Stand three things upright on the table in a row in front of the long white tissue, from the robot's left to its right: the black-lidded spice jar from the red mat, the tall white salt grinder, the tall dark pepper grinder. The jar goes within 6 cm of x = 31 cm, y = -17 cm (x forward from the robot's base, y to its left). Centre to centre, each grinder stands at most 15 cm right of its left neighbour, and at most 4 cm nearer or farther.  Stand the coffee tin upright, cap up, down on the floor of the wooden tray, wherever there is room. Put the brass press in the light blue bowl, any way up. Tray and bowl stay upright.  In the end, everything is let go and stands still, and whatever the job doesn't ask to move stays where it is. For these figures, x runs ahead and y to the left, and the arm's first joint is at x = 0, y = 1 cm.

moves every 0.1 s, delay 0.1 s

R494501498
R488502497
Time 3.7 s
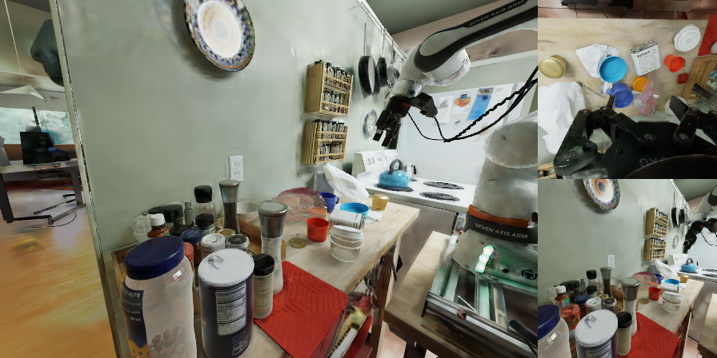C512 R604504436467594502426476437087e688436332

R470504492500498499500
R454506488501497498500
R433509482501495497500
R420512479500494496500
R412513478500492496500
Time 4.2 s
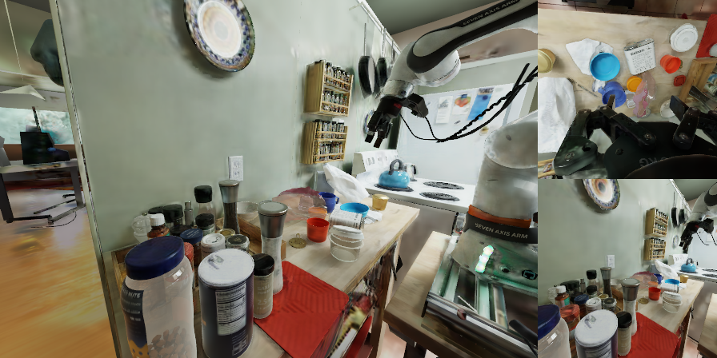C512 R592506431470595503429479433087e686433336

R409512480499491495500
R407511481499490494500
R406511482499490493500
R404511482499489493500
R403512481499489493500
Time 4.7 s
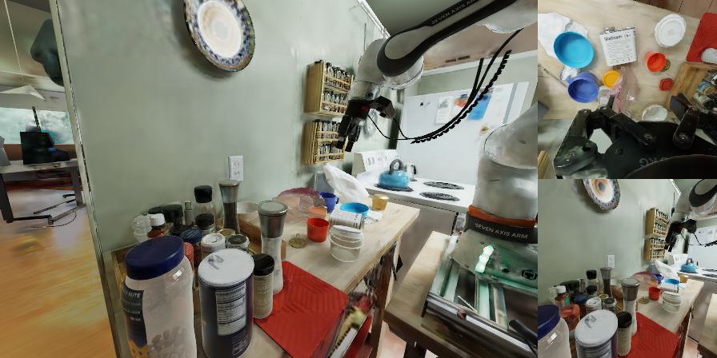C512 R562511422477597502438486423087e672422352

R402512481499488493500
R402513482500488492500
R403513484501488492500
R403513484501488492500
R404513484500489491500
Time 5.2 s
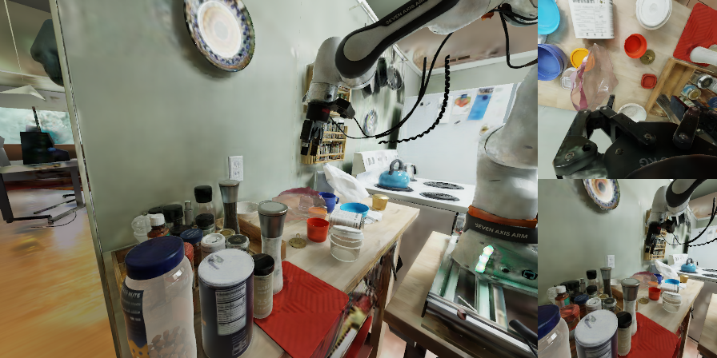C512 R530515413485599500451492413087e646418368

R406513483500489491500
R405512483500490491500
R405512483501490491500
R407512483501492492500
R409512484501493493500
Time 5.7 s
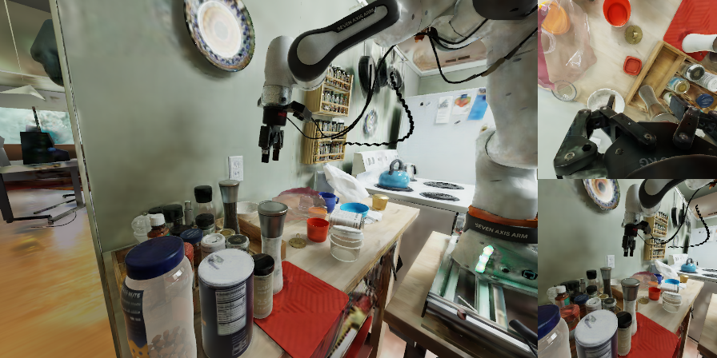C512 R498520404493600500465497406087e617426381

R421510487500495494500
R432508491500497495500
R449505496500499496500
R463502499
R477499502
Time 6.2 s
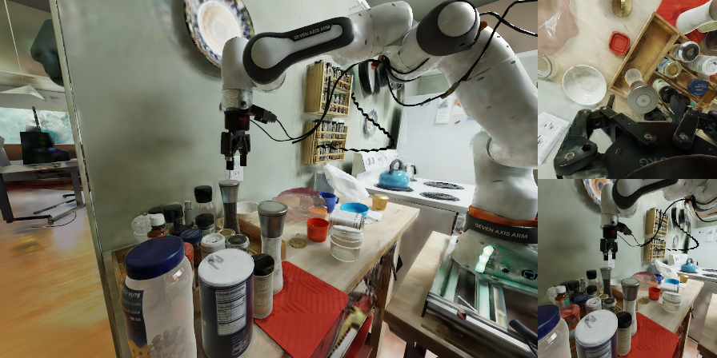C512 R475525398499600499472499404087e595442386

R487497503
R493495504
R497495503
R498496502
R499497502
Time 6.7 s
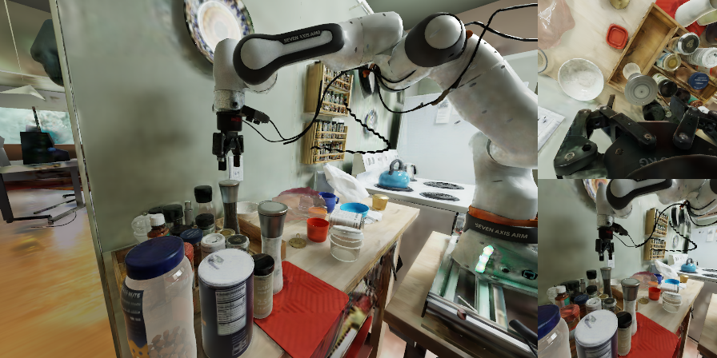C512 R470525398499600498472498404087e590448387

R499498501
hold
hold
hold
hold
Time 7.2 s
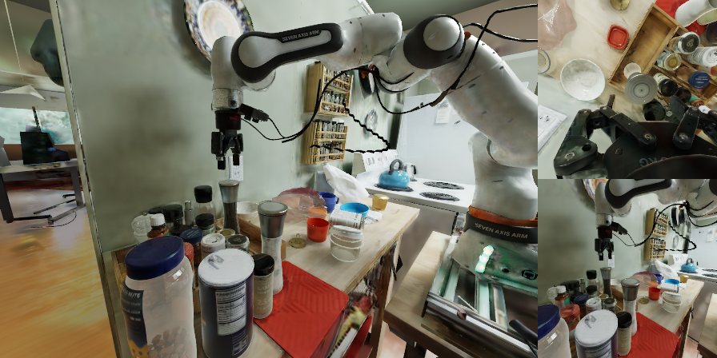C512 R470524398500600500471500404087e589449386

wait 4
R500505497
R500511495
R499525493
R499537492
R498541495
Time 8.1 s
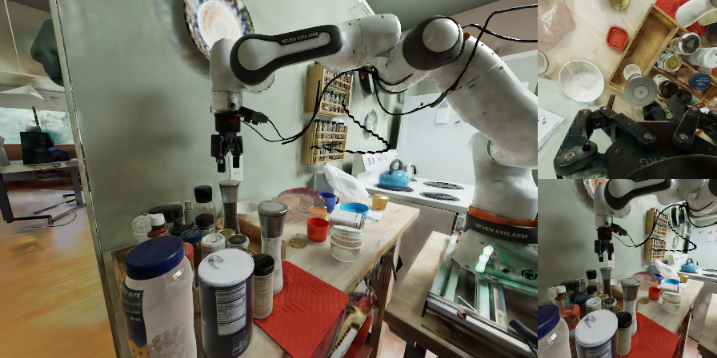C512 R470527397502600500471500404087e588450386

R498541498
R499532500
R499524501
R499513500
R499506500
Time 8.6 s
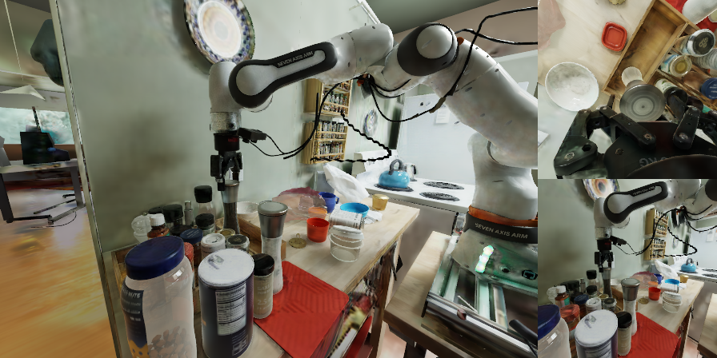C512 R470539396503600499471500404087e586452386

R499503500
hold
hold
R503500500
R504498501
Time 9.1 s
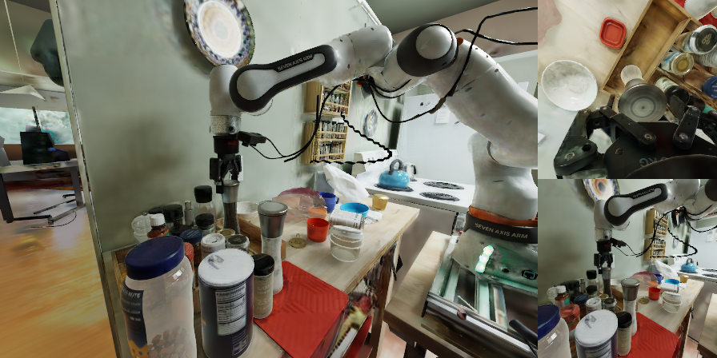C512 R469542396501600500471500404087e586452386

R504497501
R503497501
R502498501
hold
hold
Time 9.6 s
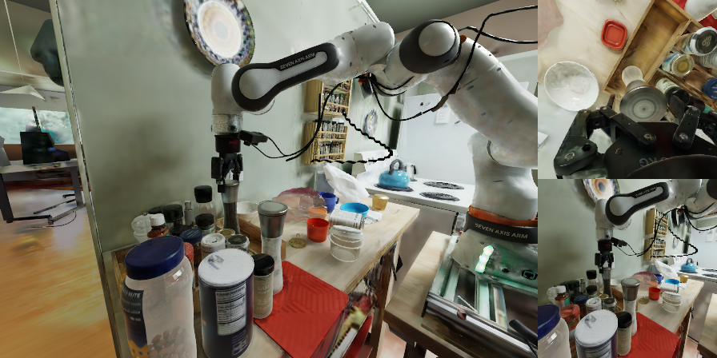C512 R470541397500600500471500404087e587451386

R499501499
R498501499
R498501499
R498500499
R498500499500500500460
R498500499500500500460
R498500499500500500460
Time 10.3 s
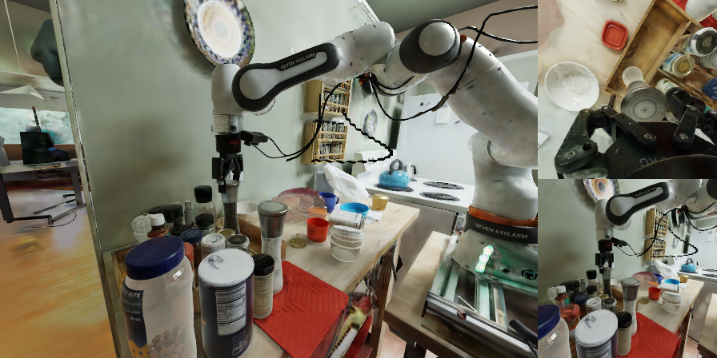C512 R470541397501600500471500404080e587451386

R498500499500500500460
R498500499500500500460
R498500499500500500460
R498500499500500500460
R498500499
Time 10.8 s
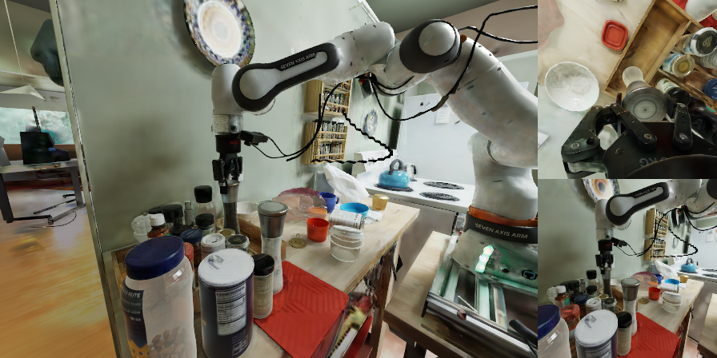C512 R470541397500600500471500404067e587451386

R498500499
R498500499
R498500499
R498495499
R499491499
R499476500
R500461500
R500447500
R502439500
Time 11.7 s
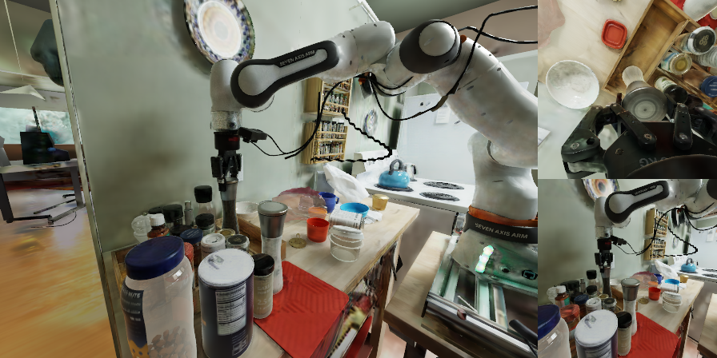C512 R469537397500600500471501404067e587451386

R503446499
R505456499
R506472498
R507483499
R507490499
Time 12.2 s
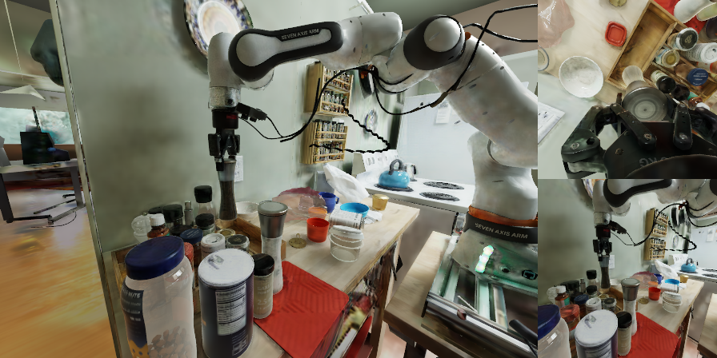C512 R468524397499600501470501404067e588450385

R507491499
R507491499
R506491499
R506491499
R505492499
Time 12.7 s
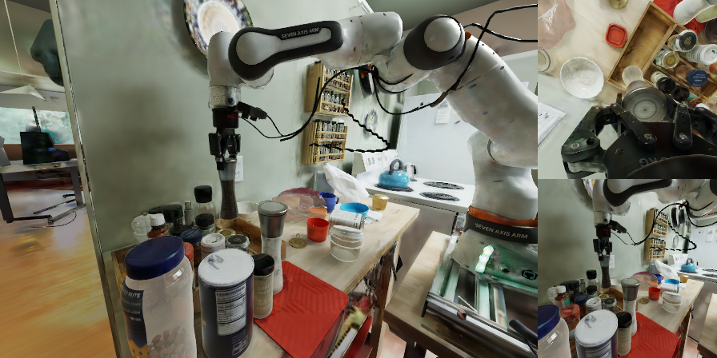C512 R469523397500600501470501405067e588450385

R504494499
R502497500
R502500501
R501502502
R501503502
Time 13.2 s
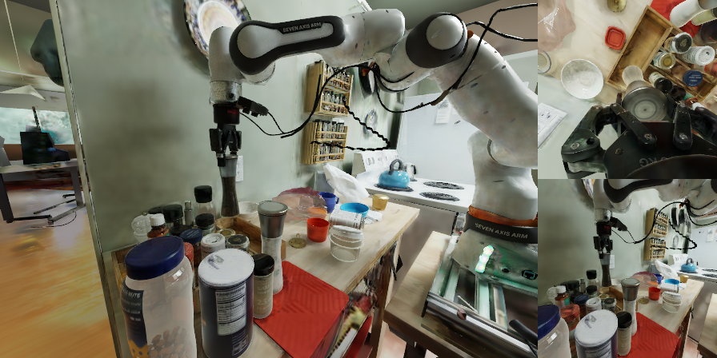C512 R469520396500600500470500405067e589449385

R501503501
R501502500
hold
hold
hold
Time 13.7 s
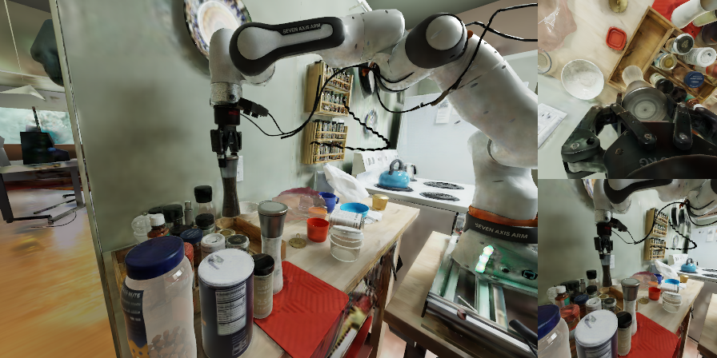C512 R470521396501600500471500404067e589448385

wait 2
R504496502
R509493504
R525486511500503501490
R539480518500505501490
R559476527500509501490
R575475532500511501490
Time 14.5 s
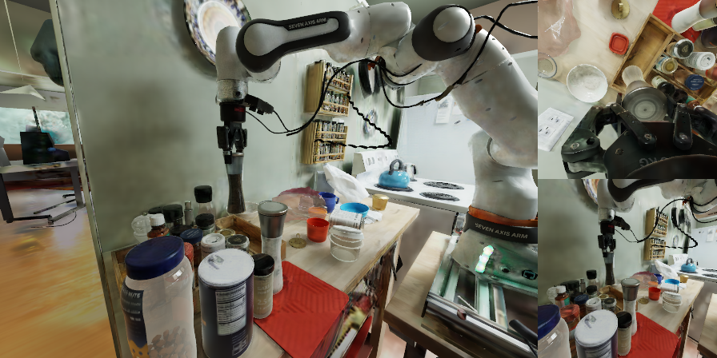C512 R476518399501600499468500405067e594443385

R586479535501513501490
R592484534501514501490
R594491532502515501490
R594495530502516501490
R592499529502517502490
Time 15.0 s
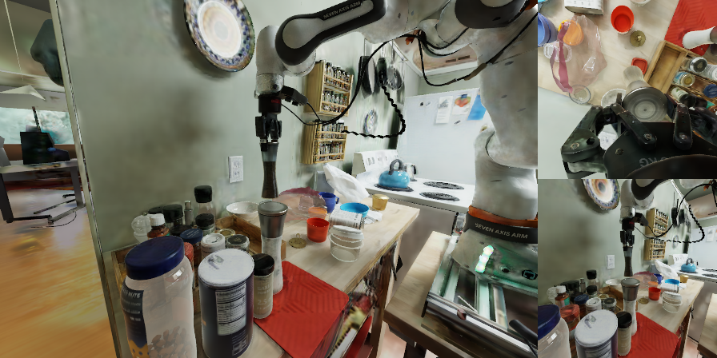C512 R504510414502600499453500412067e617426382

R590500529502518502490
R588501529502519503490
R586500529502520503490
R584499529502521503490
R583498529502522502490
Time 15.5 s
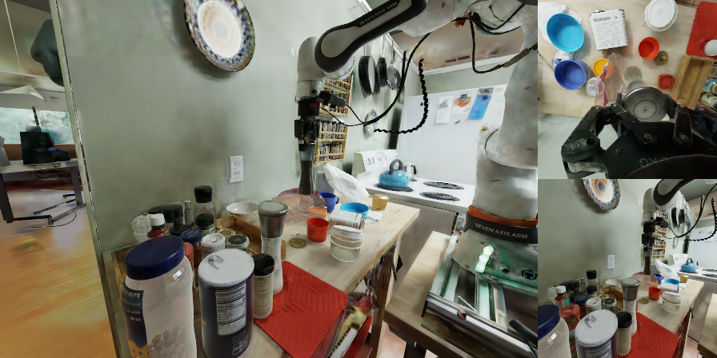C512 R538510427502600498434500425067e640418374

R581498529503522502490
R579497530503523502490
R578497531503523502490
R578497533504523501490
R578498535504523501490
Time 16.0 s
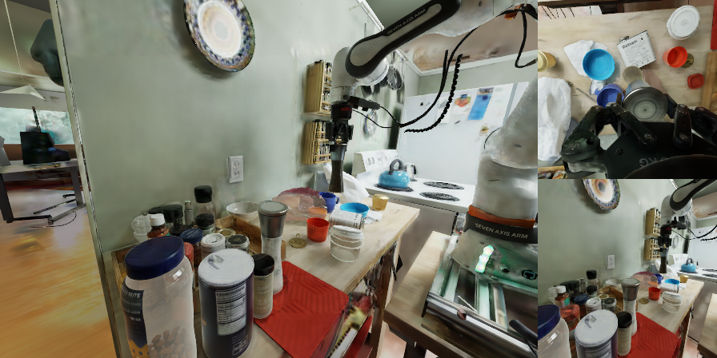C512 R570511439500600496417498445067e657417364

R579498537505523499490
R580499539505523498490
R581500540505523498490
R581501540505522497490
R581502541505522497490
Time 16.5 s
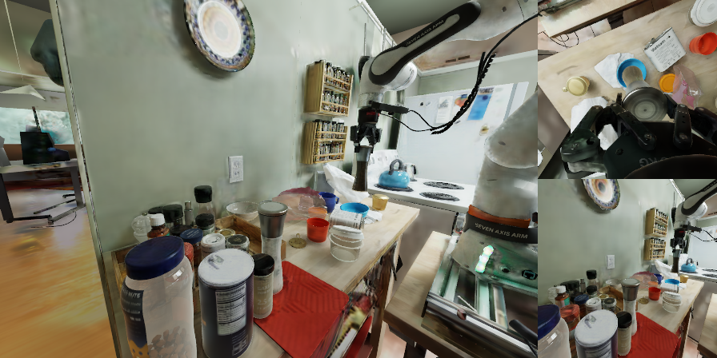C512 R601513450497600495405496470067e666419356

R581504542505521496490
R581505544505520496490
R581507545505519496490
R582508546504517496490
R582511547503516495490
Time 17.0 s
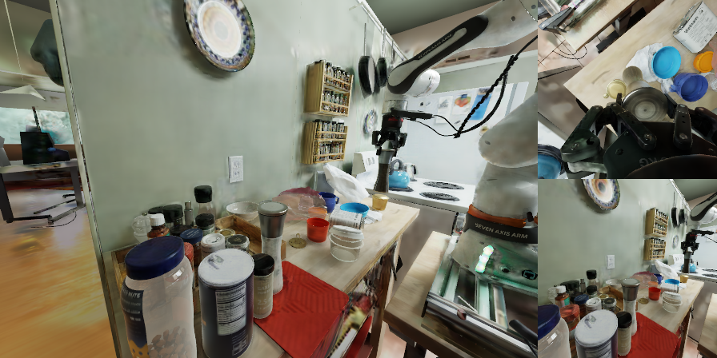C512 R631516462495600497400495497067e668420353

R584513548503514494490
R585513551502513494490
R586513553501512493490
R582518552501510493490
R576524550501508493490
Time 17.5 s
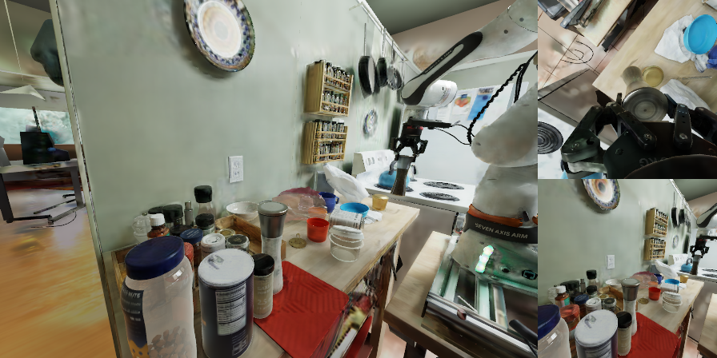C512 R661523473494600500402494517067e665419360

R557535542500505493490
R540543535500502494490
R523540528499500495490
R513533523500499495490
R508522520500498496490
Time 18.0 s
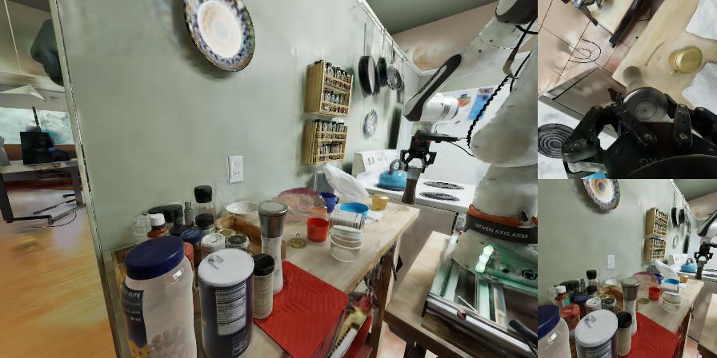C512 R678538481496600499403496524067e661417376

R505513518501498496490
R504505516502498497490
R503500516502498497490
R503500514501498497521
R503500513501499497521
